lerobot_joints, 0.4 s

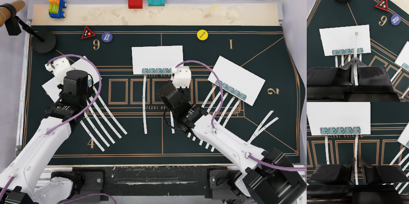R joints 41 105 59 -10 26 36, 342 -75 39, 66 0 -75, -3 -100 -3, 21. L joints -13 89 49 -14 -27 -36, 361 283 77, 58 32 -75, 51 -86 4, 8. Camera 209 17 813, 12 -1 -99, -1 -100 1
{"right_j1.pos": 41.3, "right_j2.pos": 104.7, "right_j3.pos": 58.8, "right_j4.pos": -10.1, "right_j5.pos": 26.4, "right_j6.pos": 36.0, "right_grip.pos": 22, "left_j1.pos": -12.6, "left_j2.pos": 89.1, "left_j3.pos": 49.0, "left_j4.pos": -14.3, "left_j5.pos": -26.8, "left_j6.pos": -36.1, "left_grip.pos": 9}

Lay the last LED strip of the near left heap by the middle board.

{"right_j1.pos": 33.4, "right_j2.pos": 98.1, "right_j3.pos": 56.2, "right_j4.pos": -11.3, "right_j5.pos": 23.5, "right_j6.pos": 32.4, "right_grip.pos": 65, "left_j1.pos": -20.5, "left_j2.pos": 94.5, "left_j3.pos": 53.1, "left_j4.pos": -16.1, "left_j5.pos": -27.6, "left_j6.pos": -37.0, "left_grip.pos": 1}
